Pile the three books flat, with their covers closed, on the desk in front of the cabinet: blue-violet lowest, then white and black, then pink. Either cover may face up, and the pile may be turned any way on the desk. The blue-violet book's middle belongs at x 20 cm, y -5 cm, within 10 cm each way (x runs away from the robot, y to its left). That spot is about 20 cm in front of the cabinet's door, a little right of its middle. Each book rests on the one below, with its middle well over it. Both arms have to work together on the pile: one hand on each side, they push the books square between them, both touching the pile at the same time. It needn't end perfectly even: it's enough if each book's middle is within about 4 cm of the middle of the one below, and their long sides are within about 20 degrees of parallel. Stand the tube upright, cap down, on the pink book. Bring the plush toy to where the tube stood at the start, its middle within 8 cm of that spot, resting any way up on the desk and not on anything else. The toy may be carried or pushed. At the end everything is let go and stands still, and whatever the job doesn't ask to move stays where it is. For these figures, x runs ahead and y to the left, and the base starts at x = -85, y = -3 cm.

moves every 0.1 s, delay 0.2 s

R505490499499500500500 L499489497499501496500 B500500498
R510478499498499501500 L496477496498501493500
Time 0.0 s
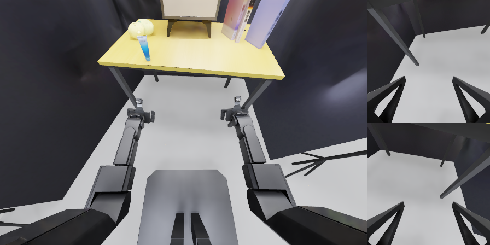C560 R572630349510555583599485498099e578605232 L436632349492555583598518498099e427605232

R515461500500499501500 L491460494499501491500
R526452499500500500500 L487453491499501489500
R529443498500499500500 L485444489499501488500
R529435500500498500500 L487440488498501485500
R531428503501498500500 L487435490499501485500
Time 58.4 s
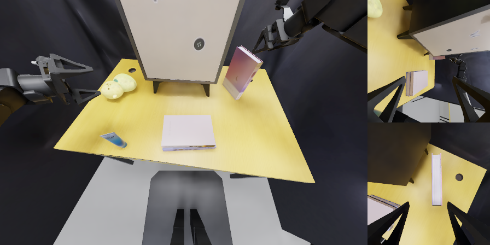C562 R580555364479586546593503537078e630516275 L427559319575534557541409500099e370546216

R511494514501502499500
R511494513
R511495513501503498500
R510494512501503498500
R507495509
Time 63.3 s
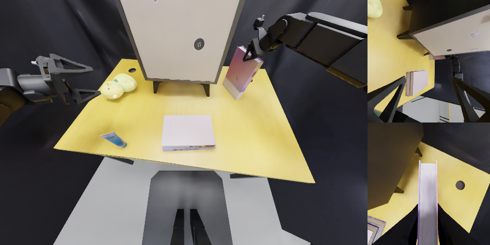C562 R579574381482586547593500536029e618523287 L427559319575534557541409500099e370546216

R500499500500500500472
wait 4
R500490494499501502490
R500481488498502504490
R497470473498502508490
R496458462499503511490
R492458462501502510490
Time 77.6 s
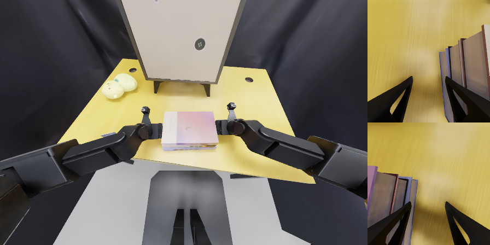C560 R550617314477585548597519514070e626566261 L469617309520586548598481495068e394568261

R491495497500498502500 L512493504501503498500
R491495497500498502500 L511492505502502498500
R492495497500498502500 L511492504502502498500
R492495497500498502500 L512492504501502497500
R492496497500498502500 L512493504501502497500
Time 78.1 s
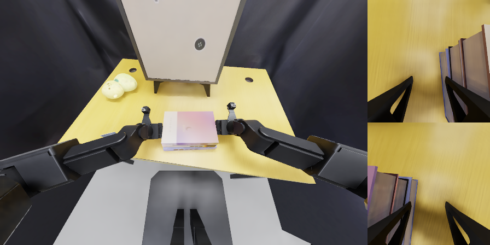C560 R550617314477585548597519514069e626565260 L469617309520586548598481494068e394567261

R492496497500498502500 L511492505502502498500
R492496497500498502500 L511492505502502498500
R492496497500498502500 L512492504501502497500
R492496497500498502500 L511493504501502497500
R492496497 L511492504502502498500
R492496497500498502500 L511492504502502498500
R498494497500498502500 L505490504501502497500
R503492497 L499488504501502498500
R512485498 L489480505501503499500
R520482496 L481473506501504500500
R528476496 L477456509503509502500
R539477497499503497500 L475445512503512504500
R538473497500503497500 L477439508505515504500
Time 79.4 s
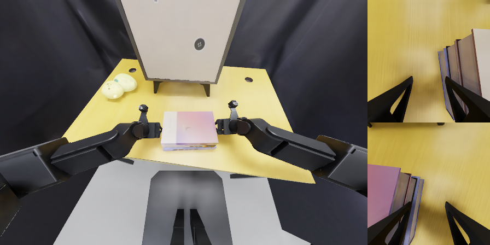C562 R549612307470584546595523520070e629563253 L461612304524587543597481484068e384560252

R535471498500503498500 L478441502506517504500
R534470498501503498500 L474450493505517503500
R536470499501504498500 L470456492506516503500
R531476498500503498500 L464466490505515504500
R529480500500503497500 L465472490505514503500
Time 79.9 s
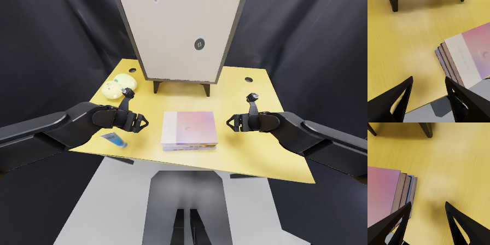C562 R559600305470583546595523520070e637553248 L452593300533586538588486454068e373538245

R522488499499503498500e508486486 L470481496504508503500
R518493502500503498500e505492490 L468487495504507502500
R513500501499504498500 L470487491504511501500
R513508496497503497500 L464491491502507504500
R511507496498502498500 L463495491502507504500
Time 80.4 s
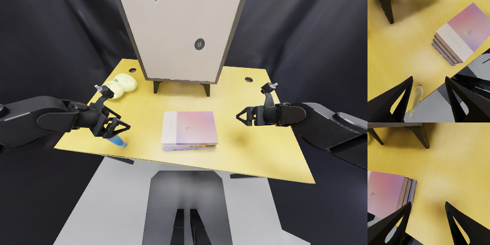C562 R564592307470582549595523520070e641546243 L441585293543584533571491430068e367518229

R512506497498503497500 L467496487502511502500
R513507496497503497500 L465497489501508503500
R510504499 L463498492502505504500
R508503499 L472498491502507502500
R504501500 L474499489500506502500
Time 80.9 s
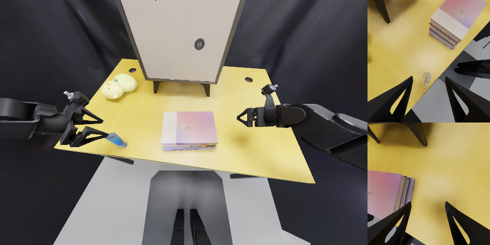C562 R566594306472583548596522519070e641546243 L428583287547584529557496418068e367504219

R503501500 L475498493501504503500
L483498496501502502500
L487498496501502502500
L488498495500502502500
L487497495500501501500
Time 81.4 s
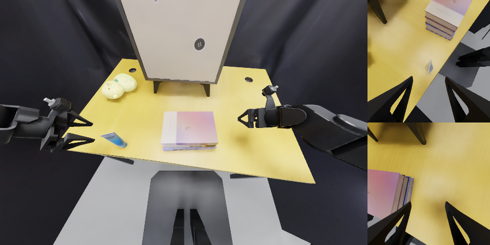C562 R566594305472584547596521519070e641545242 L420583283548584525548499412068e368499216

L488497496501502501500
L488498496
L489497497500501502500
L490497496500502502500
L493496500
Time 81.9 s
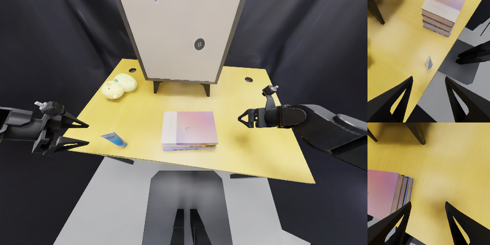C562 R566594305473584547596521518070e641545242 L417583280549584522543499410068e368498214

L494497501
L496496501
L496496501
L496496501
L497496501
L498497501
L499497501
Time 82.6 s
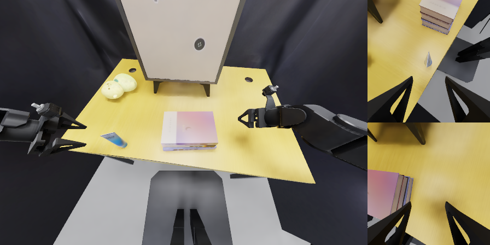C562 R567594305473584547596521518070e641545242 L415583280549584522542499409068e369498214

L500497501
L499498501
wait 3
L503505504500503500500
L506512507500507500500
L512521512501509499500
L518527513500509498500
L519528510499505499500
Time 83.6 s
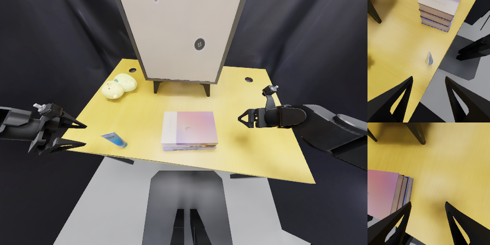C562 R567594305473584547596521518070e641545242 L417588283549585519534501406068e368502218

L517526507
L512518501
L510517498
L510517499
L512517498
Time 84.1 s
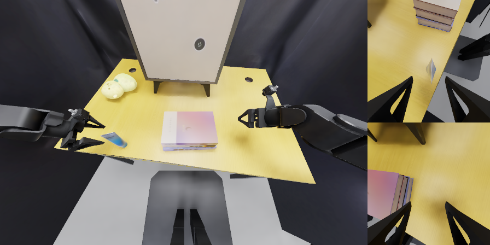C562 R567594305473584547596521518070e641545242 L422596286550585518532502405068e366512224

L511515498
L507511498
L506510498
L506510498
L507511497
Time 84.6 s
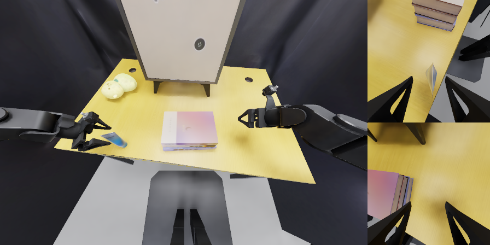C562 R567594305473584547596521518070e641545242 L425601287550584518532501405068e366516227

L508512497
L507510498
L506508497
L503506497
L503505496
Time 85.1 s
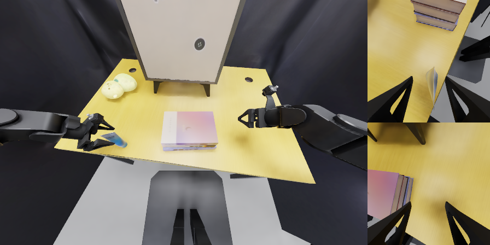C562 R567594305473584547596521518070e641545242 L426603287551584518532501405068e366518229

L503504496
L504504496
L503504496
L503503497
L502501499
hold
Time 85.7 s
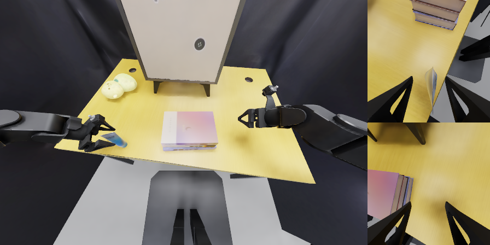C562 R567594305473584547596521518070e641545242 L427604287551585517532500405068e367519229

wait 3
L502500499500501500495
L504499498500501500495
L504499498500500499492
L503498498500500499492
L502498498500501500492
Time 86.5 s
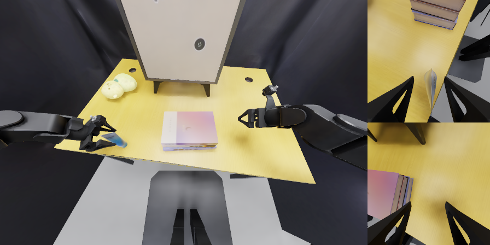C562 R567594305473584547596521518070e641545242 L427605287550585517531500405061e367519229

L502497499500501500492
L502497499500500500492
L502497500501500499492
L502497499500500499492
L499499499500500500492
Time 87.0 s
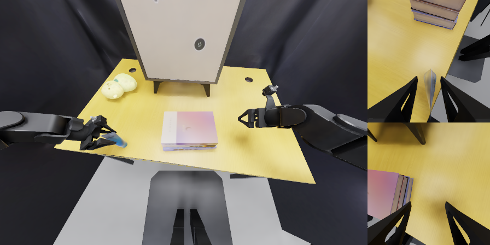C562 R567594305473584547596521518070e641545242 L428605286551584517531500405044e367519229

L500499500500500500492
L500499500500500500492
L500498500500500500492
L500499500500500500492
L500499500500500500492
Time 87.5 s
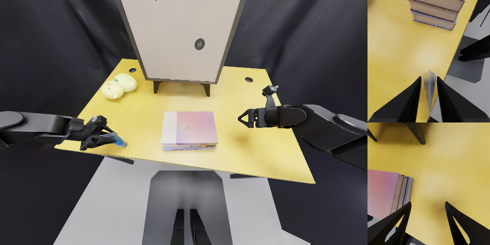C562 R567594305473584547596521518070e641545242 L428605286551584516531500405029e367519229

L500499500500500500492
L500499500500500500492
L500499500500500500495
L500499500500500500495
L500499500500500500506
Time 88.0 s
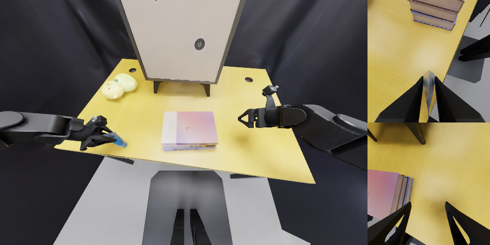C562 R567594305473584547596521518070e641545242 L428605286551584516531500405024e367519229

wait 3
L507490502
L513481503
L526466507
L532456511503501499500
L540451516505502498500
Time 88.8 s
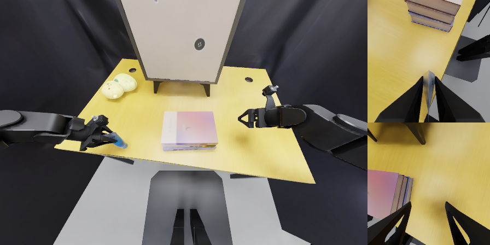C562 R567594305473584547596521518070e641545242 L433599285549586513532496405024e367521230

L545454515505502498500
L546463512505503498500
L541469510504503498500
L537474509503502498500
L538476511504502498500
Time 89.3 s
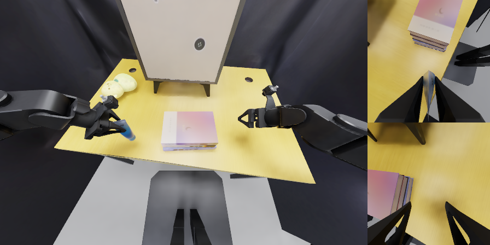C562 R567594305473584547596521518070e641545242 L449585289549586514532497405024e368526235

L539477510503503498500
L540478510503503497500
L539480510504502498500
L539482509503501498500
L541482508503502498500
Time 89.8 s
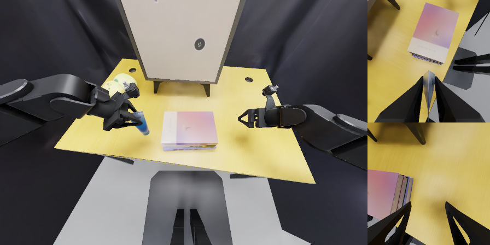C562 R567594305473584547596521518070e641545242 L468577294549586515533498406024e375538251

L540485508503503499500
L540488507503503499500
L539490507502502499500
L540492507e530502540
L540493508503502499500e531496540
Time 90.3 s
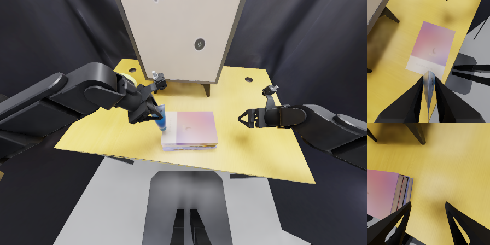C562 R567594305473584547596521518070e641545242 L484575296550585514532497405024e386548267

L535495509503501501500
L534499509
L531502508
L525502509e522489523
L518503509e514483519
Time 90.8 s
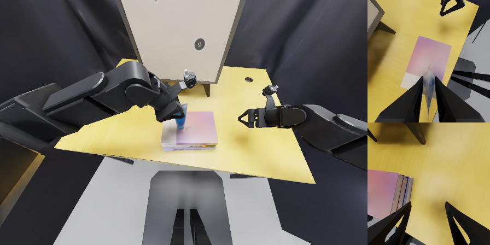C562 R567594305473584547596521518070e641545242 L502575297551585514530498405024e400551282

L511503510503500502500
L511503507
L507504506
L504505505e502491505
L501506505e499490504
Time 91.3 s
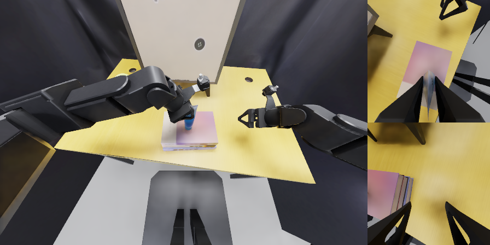C562 R567594305473584547596521518070e641545242 L508578299551585515530499405024e406550288

L498504506
L499500509
L499501508
L498502507
L498502506
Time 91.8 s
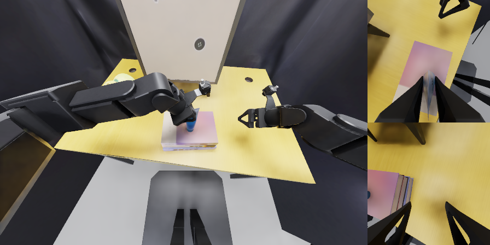C562 R567594305473584547596521518070e641545242 L509582298551585514530498405024e407550288

L497501507
L497500507
L497500507
L497500507
L497500507
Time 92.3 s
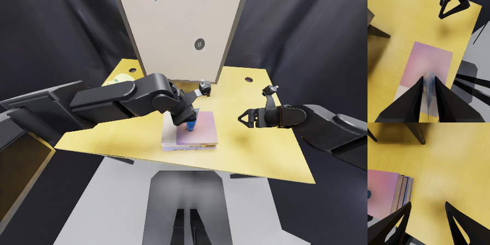C562 R567594305473584547596521518070e641545242 L510582298552584515530498405024e407550288

L497501506
L497501505
L497501504
L498501503
L498500502
L499500502
hold
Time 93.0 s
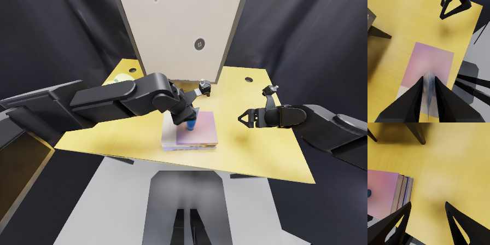C562 R567594305473584547596521518070e641545242 L509582299552584516530499405024e407549288

hold
hold
hold
L499500500500500500540
L500500500500500500540
L502496498500501499534
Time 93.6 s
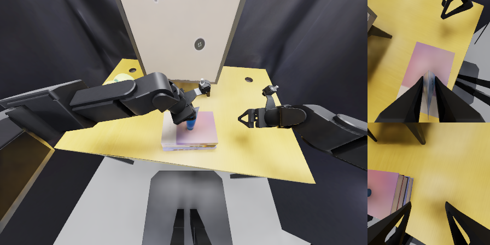C562 R567594305473584547596521518070e641545242 L509583300550585516531499405036e407549288

L505494495500502498514
L505494495500502498505
L503495497
L502496497
L502497498
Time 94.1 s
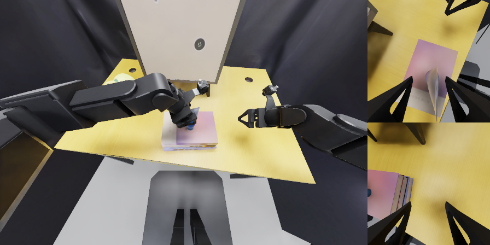C562 R567594305473584547596521518070e641545242 L508583301550585516532500405069e406549288

L496490497
L491482496
L484473495
L477470497
L470477496501496500500
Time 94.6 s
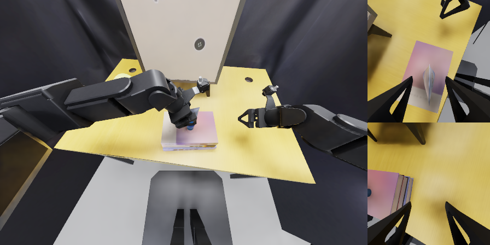C562 R567594305473584547596521518070e641545242 L505576298551585515530498405069e402545285

L466485494499494500500e468477479
L468492493497495501500e471478479
L466493501499492502500
L465495502497489502500
L466496502497488502500
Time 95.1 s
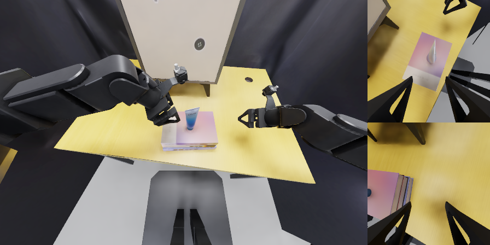C562 R567594305473584547596521518070e641545242 L489571296548586517541495409069e389537276

L465498504498486502500
L465499504497486501500
L470500503497489501500
L469504505496487502500
L468504506495485501500
